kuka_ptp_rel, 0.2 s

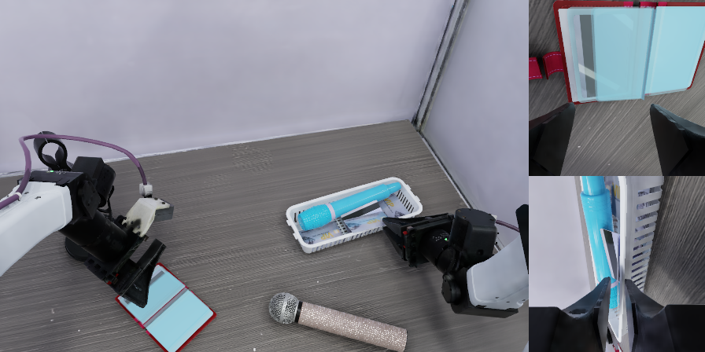R joints -18 105 28 50 -17 78, 407 -344 53, 90 2 -43, -43 -7 -90, 13. L joints -16 122 94 -57 22 33, 371 151 54, -2 -39 -92, -76 -59 26, 73. Camera -41 5 741, 67 -14 -73, -20 -98 1

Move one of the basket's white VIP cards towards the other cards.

R: PTP_REL {A1 -0.09, A2 0.08, A3 0.08, A4 0.09, A5 -0.16, A6 0.07}
R: GRIP(11.3)
L: GRIP(73.3)
